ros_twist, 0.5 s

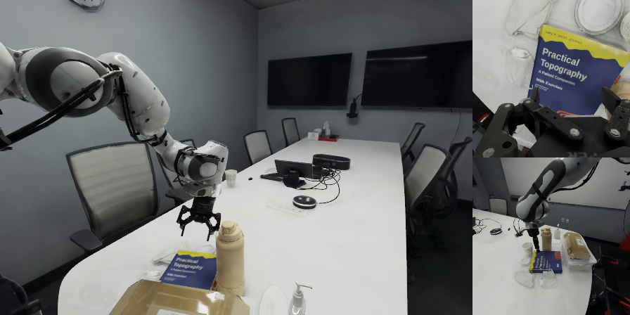R 622 -16 151, -27 14 -95, 58 -76 -28, 88. Camera 111 -532 638, 81 53 -26, 55 -84 -1

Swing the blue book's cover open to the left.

twist: {linear: {x: 0.001, y: 0.000, z: 0.000}, angular: {x: 0.00, y: 0.00, z: 0.00}}
gripper: {position: 0.088}
